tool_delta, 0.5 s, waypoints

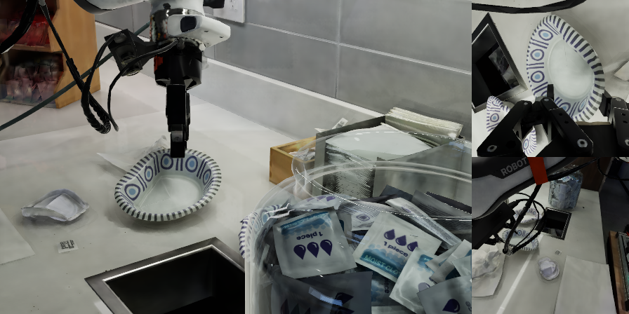R -86 336 880, 3 85 -52, -4 52 85, 54. Camera 406, 0 36 93, 100 0 0

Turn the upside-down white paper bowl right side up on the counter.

R494528490500500499501
